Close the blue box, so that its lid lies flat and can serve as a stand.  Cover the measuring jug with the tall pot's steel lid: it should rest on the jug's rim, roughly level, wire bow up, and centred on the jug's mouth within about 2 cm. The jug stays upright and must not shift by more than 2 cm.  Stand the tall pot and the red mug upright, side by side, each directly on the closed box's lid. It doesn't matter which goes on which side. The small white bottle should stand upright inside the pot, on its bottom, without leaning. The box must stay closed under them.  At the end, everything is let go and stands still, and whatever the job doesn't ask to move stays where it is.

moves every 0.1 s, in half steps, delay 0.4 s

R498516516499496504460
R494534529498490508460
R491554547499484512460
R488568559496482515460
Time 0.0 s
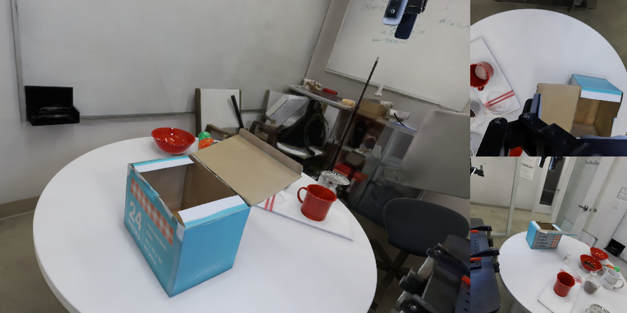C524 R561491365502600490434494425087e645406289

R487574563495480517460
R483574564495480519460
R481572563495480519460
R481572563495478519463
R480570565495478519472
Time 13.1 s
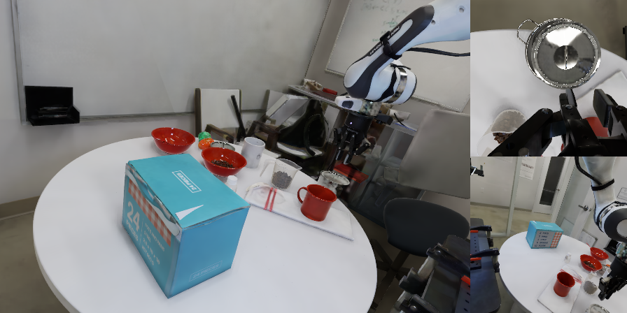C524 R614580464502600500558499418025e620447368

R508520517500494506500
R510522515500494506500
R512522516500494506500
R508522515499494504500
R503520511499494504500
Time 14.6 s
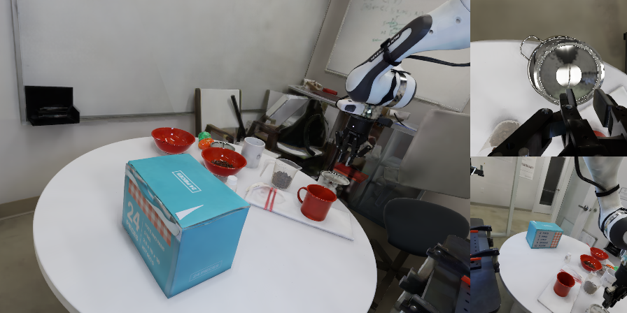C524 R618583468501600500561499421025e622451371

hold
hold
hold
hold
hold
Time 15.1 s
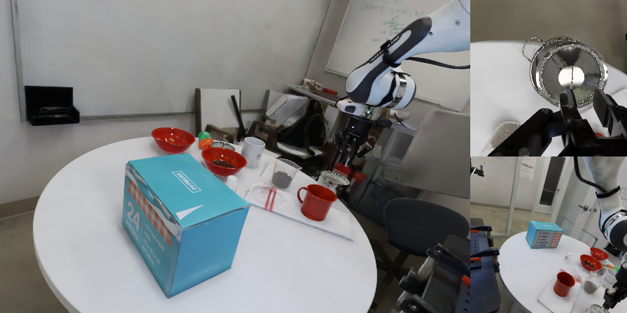C524 R618584469500600500561500421025e623453371

R501516502499504502500
R502532507499508502500
R504542509500508500500
R503548513500508500500
R501544513500506500500
R501538513500506500500
R499530512500506500500
R499524510500506500500
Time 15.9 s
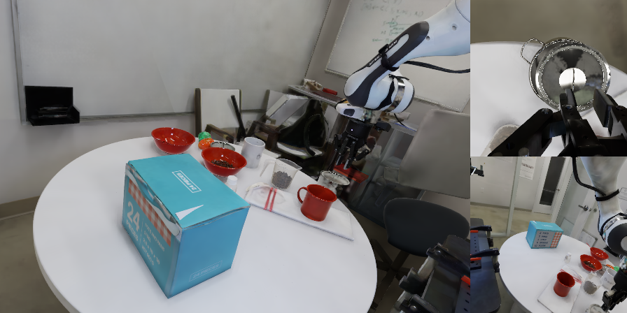C524 R618587469500600500561500420025e623455372

R499516510499506502500
R500514508501506502500
R498516508501506502500
R498512508499506502500
R496514505499506502500
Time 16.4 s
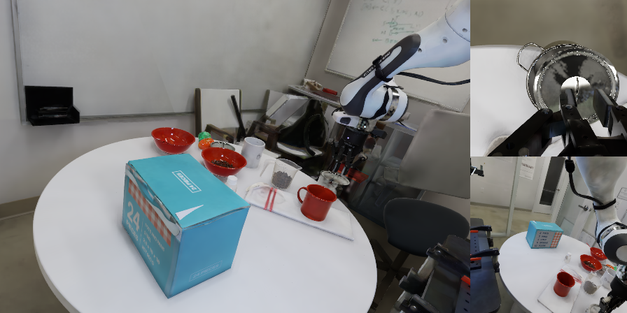C524 R618594469501600500561499421025e623460374

R496516507499506502500
R496514505499506502500
R496510505499506502500
R496506507502506501500
R496502507502506501500
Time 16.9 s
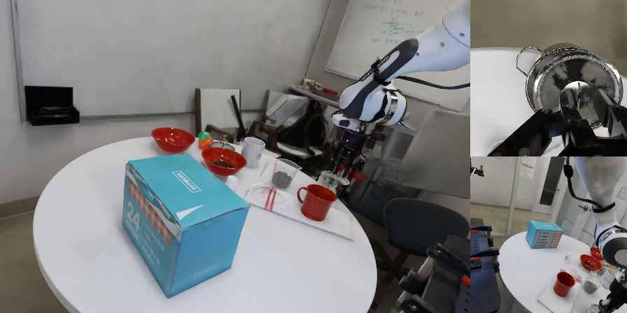C524 R619596470500600500560500420025e623462375

R496500505499506502500
R497500503499506502500
R497502503
hold
hold
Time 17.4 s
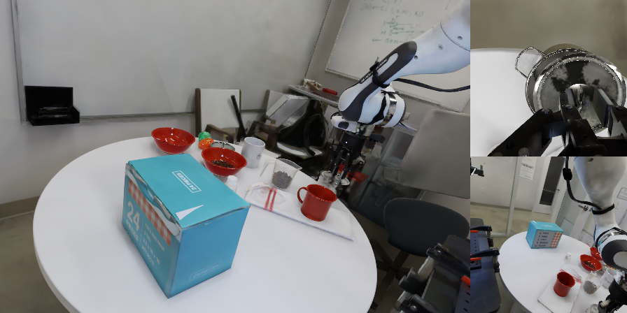C524 R618597470500600500560500420025e623463375

hold
R501500498498500499474
R501500498498500499474
R499500496498500499477
R499502496498500499487
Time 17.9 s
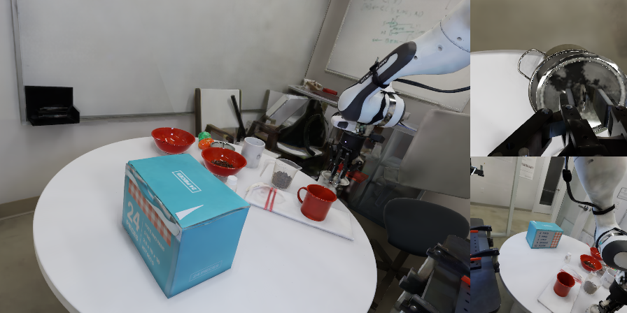C524 R618597471500600501558501419025e623463375

hold
hold
hold
hold
R501488498
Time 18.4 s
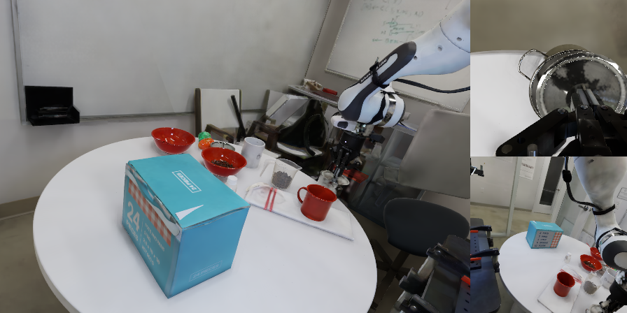C524 R618597471500600500558500419002e623463375

R501474498
R501454498
R501436498
R501426498
R502426494
R505444489
